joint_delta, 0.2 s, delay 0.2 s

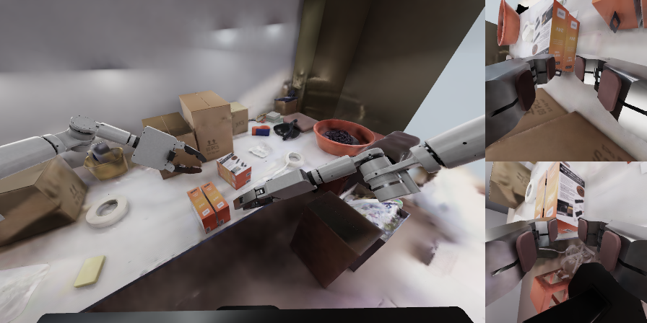R joints 18 61 123 108 54 17 -90, 456 20 105, 10 80 -59, 40 -57 -72, 45. L joints -6 46 16 -58 31 -61 -37, 684 211 128, 25 -74 -62, -52 44 -73, 45. Torso joints 121. Base. Camera 56 2 639, 79 1 -62, -1 -100 -2

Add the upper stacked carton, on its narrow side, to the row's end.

R561546470490518486505499 L503510500511496511500499 B500500500
